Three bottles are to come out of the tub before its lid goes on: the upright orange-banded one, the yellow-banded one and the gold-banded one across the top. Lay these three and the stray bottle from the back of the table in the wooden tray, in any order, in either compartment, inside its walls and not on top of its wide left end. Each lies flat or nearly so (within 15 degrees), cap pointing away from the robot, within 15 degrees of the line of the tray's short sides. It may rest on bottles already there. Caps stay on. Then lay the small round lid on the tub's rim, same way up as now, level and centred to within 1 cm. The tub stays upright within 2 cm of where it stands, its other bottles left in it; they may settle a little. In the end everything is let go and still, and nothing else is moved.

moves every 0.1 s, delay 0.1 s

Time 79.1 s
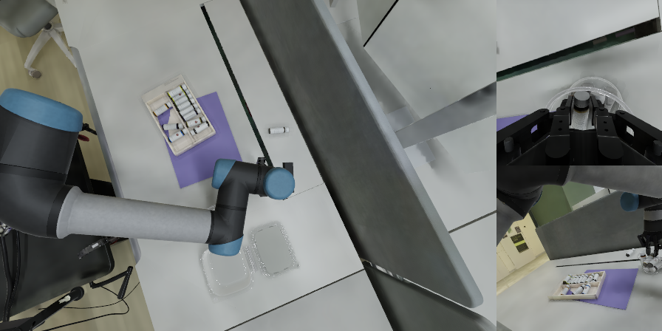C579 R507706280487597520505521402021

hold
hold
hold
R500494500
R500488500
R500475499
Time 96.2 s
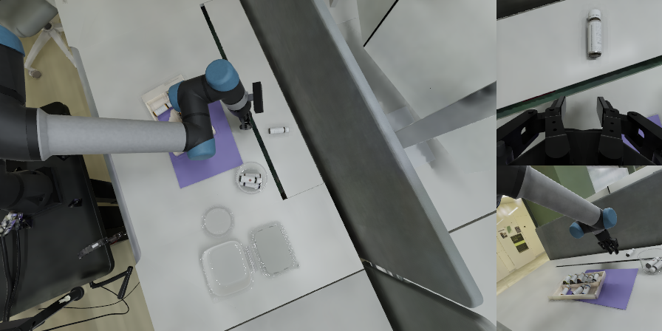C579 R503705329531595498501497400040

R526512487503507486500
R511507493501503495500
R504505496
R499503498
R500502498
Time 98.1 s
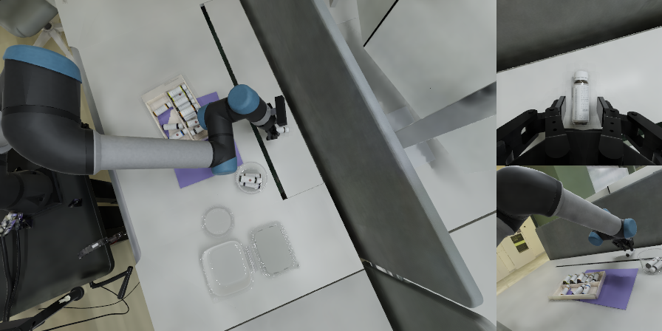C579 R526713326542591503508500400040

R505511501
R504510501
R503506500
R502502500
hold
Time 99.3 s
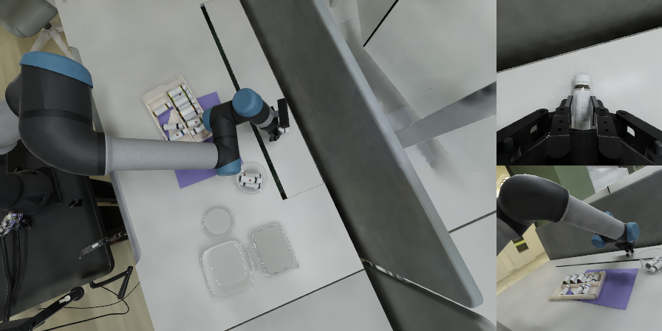C579 R528716326542591503508500400022

R500500501500500500479
R500500501500500500479
R498495501
R497489500
R494478501
R493470501501499499490
R480465502501497499490
R468465503501495498490
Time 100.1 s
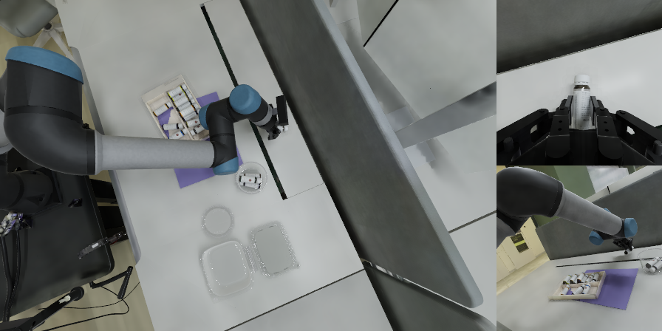C579 R524709326542591504509501400022

R449472503500493498490
R439480505500491497490
R432485505501490497490
R432485506501490496490
R432485506501490496490
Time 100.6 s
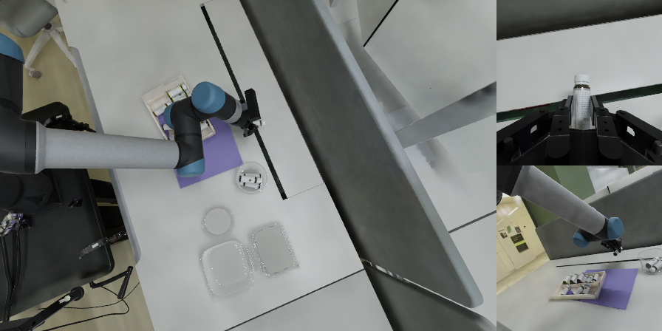C579 R497701327544589511522501403022

R432486506500490497490
R432487506501490497490
R432487505501491497490
R438493505501492497490
R443499505500493497490
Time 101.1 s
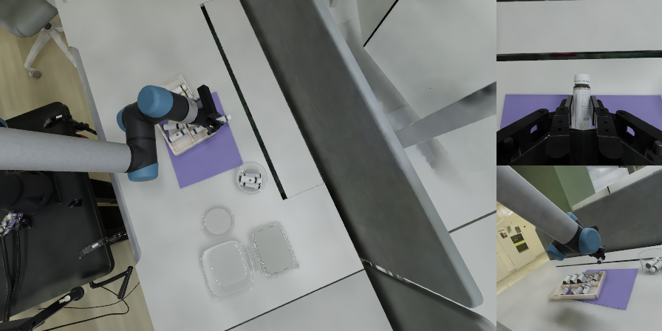C579 R466697329545587518536501407022

R452506505500494498490
R456509504501495498490
R468510503501496499490
R476509502
R488504502
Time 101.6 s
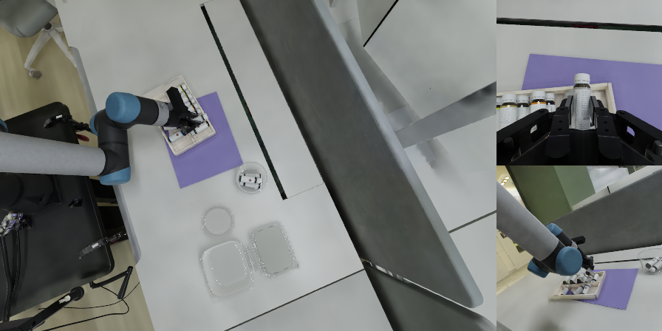C579 R449702330546586522543500410022

R494501501
R499499501
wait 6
R500507500
R499515500
R499519500500499500490
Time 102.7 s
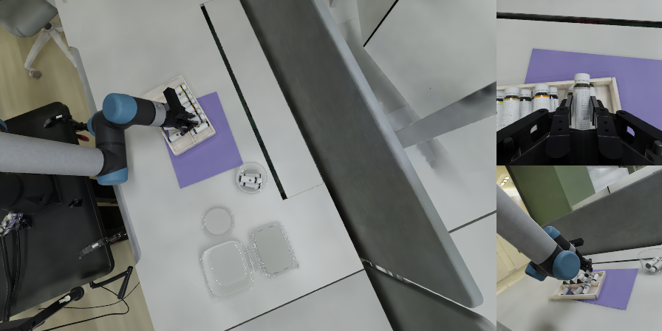C579 R447704331546586522543500410022

R499517499
R499514499
R499512499
R500507499
R500504499
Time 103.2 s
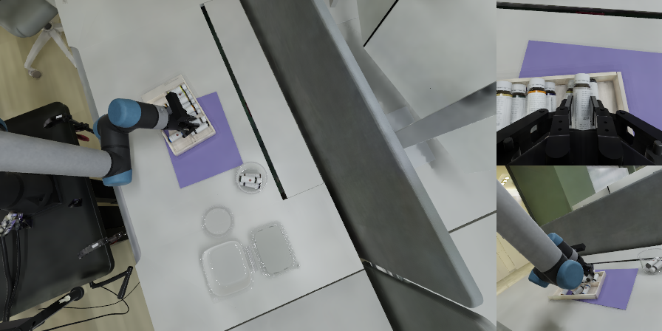C579 R447709331546586523544500410022

R500502499500500500514
R500502499500500500510
R500502499500500500510
hold
hold
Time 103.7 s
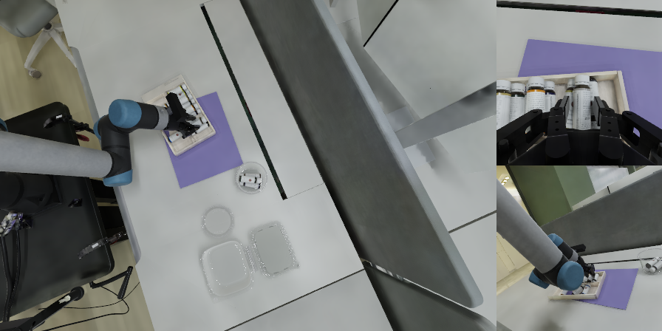C579 R447710331546586523544500410032

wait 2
R498491499
R496482498
R497474487499501502509
R500472478498502504509
R503470460497503507507
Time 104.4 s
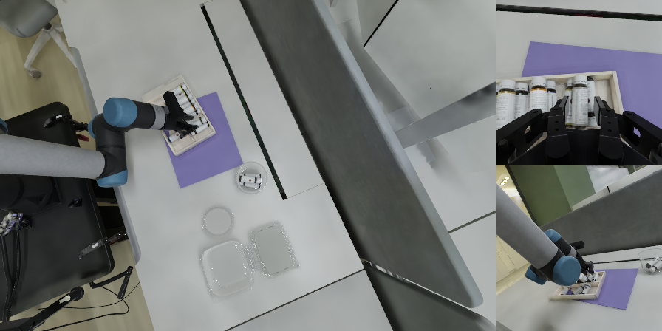C579 R446703327544587521543500410040

R505469449497504508500
R507477437497504510500
R508484435497505510500
R509495432496504510500
R509500432496505510500
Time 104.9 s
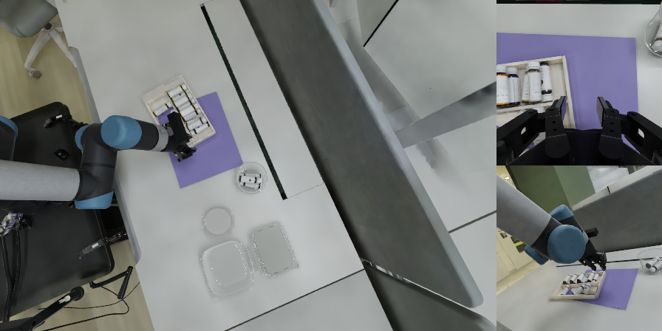C579 R449695300531594514536502407040

R509505432496504510500
R508505432496505510500
R508506432496504510500
R508507431496505510500
R508507432496505510500
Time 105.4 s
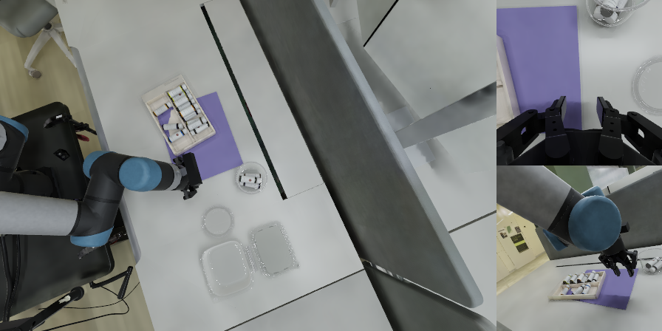C579 R452698269516599506530502405040

R508507432496505510500
R507507438497504510500
R506506444497503509500
R504504460498502506500
R503503471498502504500
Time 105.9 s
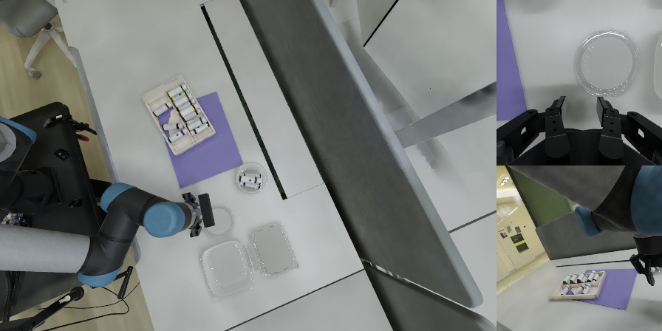C579 R455701242501600501524500403040

R502502486
R501501494
hold
hold
R506503507500500500482
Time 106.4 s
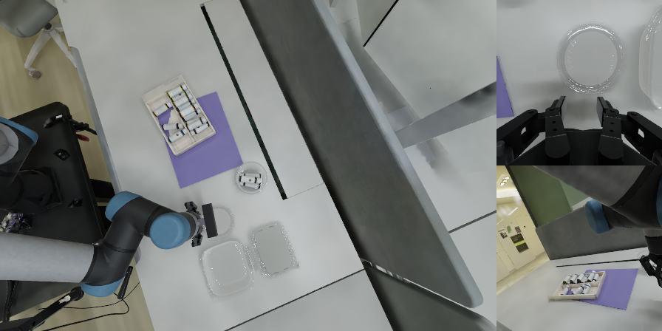C579 R456701239500600500523500403040

R512507514500500500482
R520514525500500500485
R524518531
R523521529
R518521523
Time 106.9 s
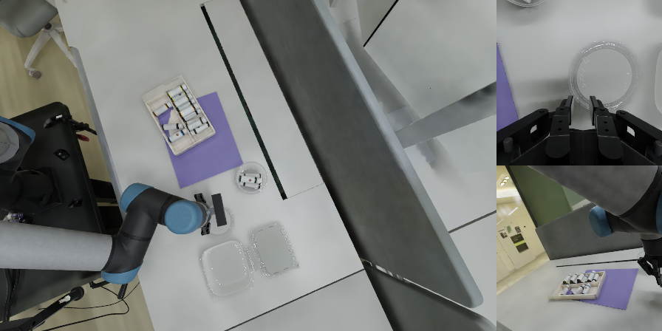C579 R464708249500600500523500403022

R510520513
R506519508
R502515503
R501511502
R501508501
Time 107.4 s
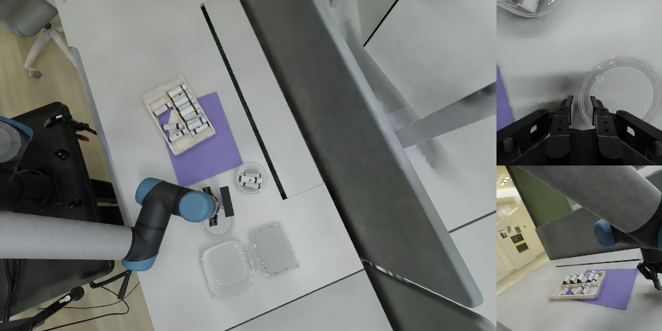C579 R466715252500600500522500403022

R500508501
R500506501
R500503502
hold
hold
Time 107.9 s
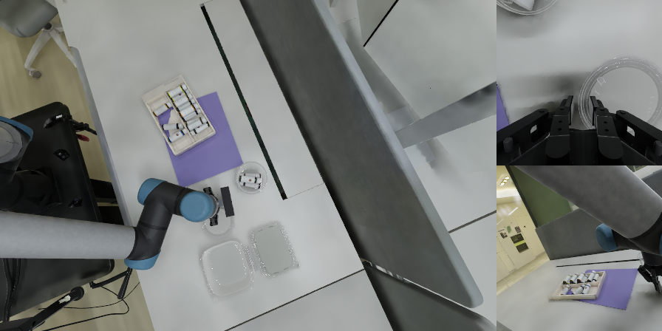C579 R466718252500600500523500403022

hold
hold
R500500501500500500478
R500500500500500500478
R500500500500500500481
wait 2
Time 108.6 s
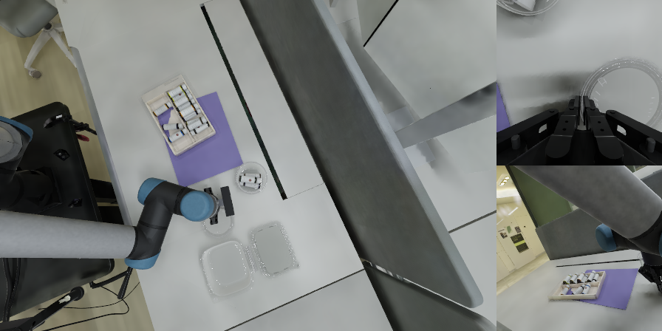C579 R466718252500600500523500403004

hold
R500496500
R500492500
R502485504
R505480509
R508472515
R510468518
R511465519
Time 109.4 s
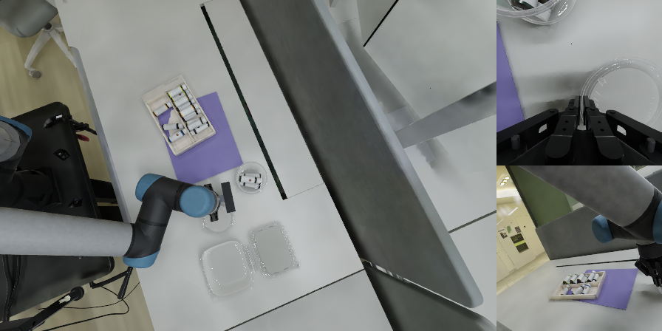C579 R468709257499600500523500403004

R512465519
R512467521
R513469524
R515476528
R516482531
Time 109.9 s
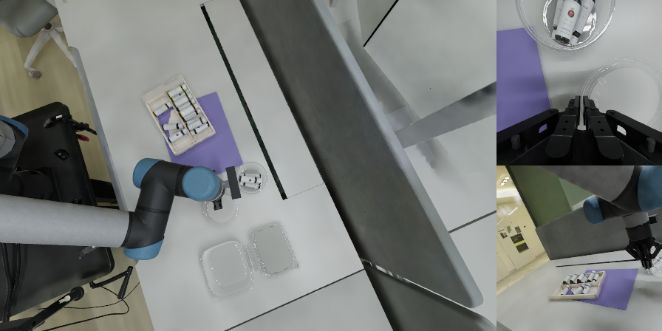C579 R473697267499600500523500403004

R517490533
R517495534
R517498534
R517499534
R514499528
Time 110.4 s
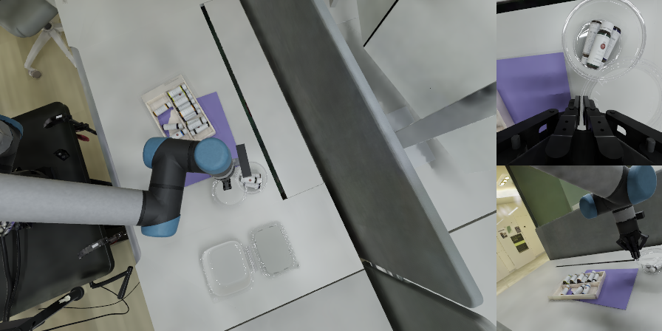C579 R480694283500600500523500403004

R511499523
R506499512
R503500505
hold
hold
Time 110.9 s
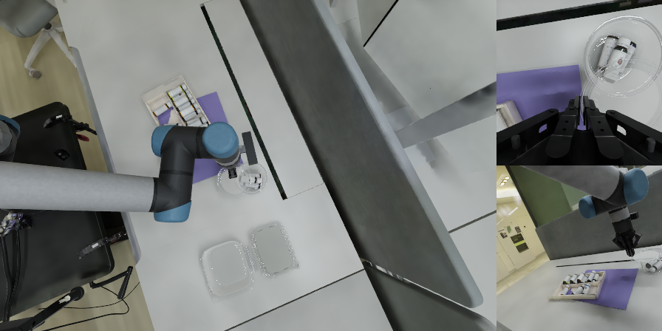C579 R483694288500600500523500403004

hold
R511500502
R521500504
R532501507
R535503508
R528507507
R518511504
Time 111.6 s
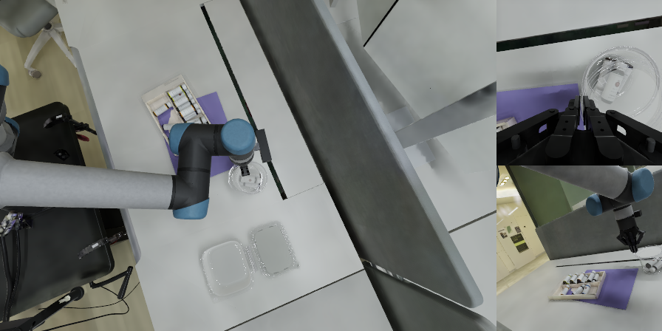C579 R496695291500600500523500403004

R506511502
R503509501
R500505501
R500503501
hold
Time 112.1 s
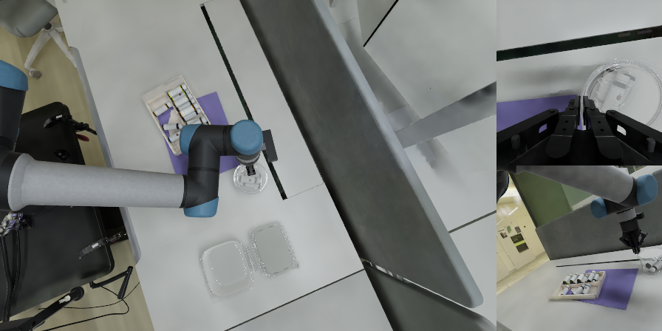C579 R497699291500600500523500403004

hold
R499501500500500500516
R499501500500500500516
R499500500500500500516
hold
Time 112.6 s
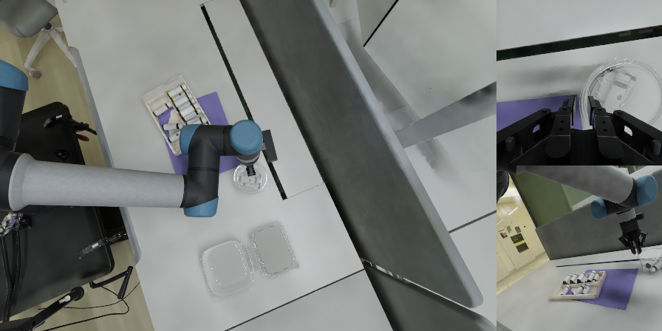C579 R497699291500600500523500403020

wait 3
R500493500
R500486500
R500476500500500500540
R500469500500500500540
R495462494500500500540
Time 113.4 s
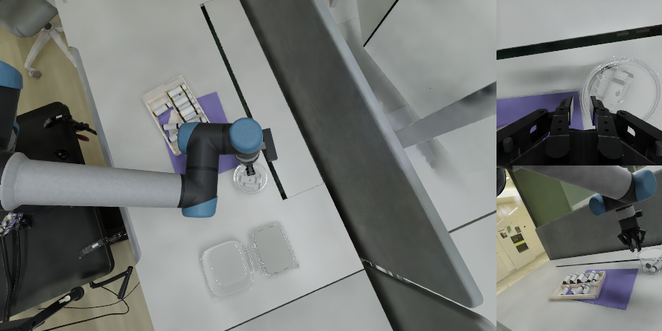C579 R497693291499600500523500403036

R489458488500500499540
R482460482500500499536
R479465479500500499524
R482475482500500500511
R487481486
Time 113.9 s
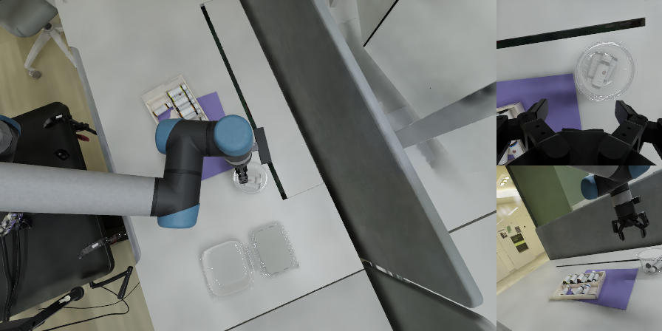C579 R489678285500600500523500403085

R494490492
R497495495
R500498498
R500498498
R500498498
R500498499
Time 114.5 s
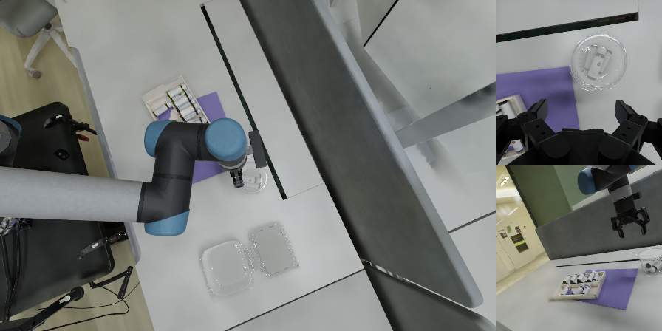C579 R488676283499600500523500403085

hold
hold
hold
hold
hold
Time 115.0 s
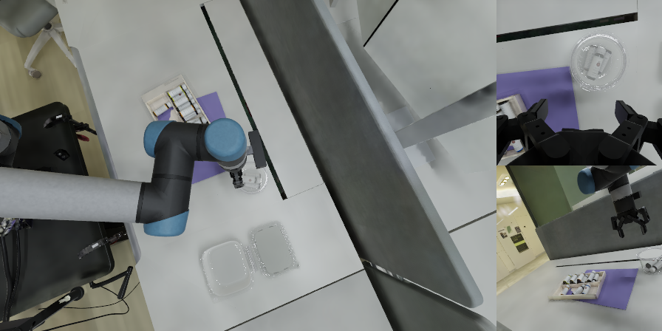C579 R488675283500600500523500403085

hold
hold
hold
hold
hold
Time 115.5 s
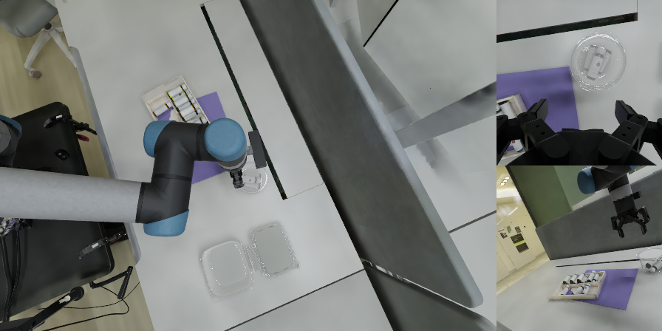C579 R488675283500600500523500403085

hold
hold
hold
hold
hold
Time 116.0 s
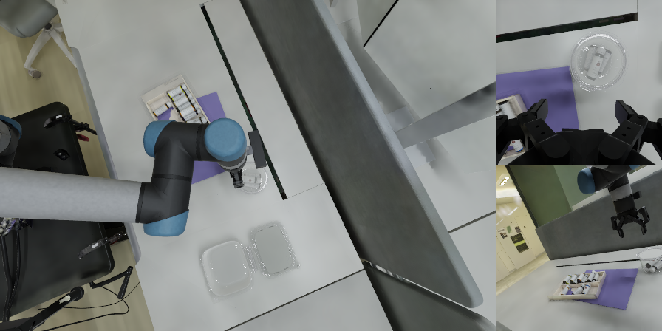C579 R488675283500600500523500403085

done
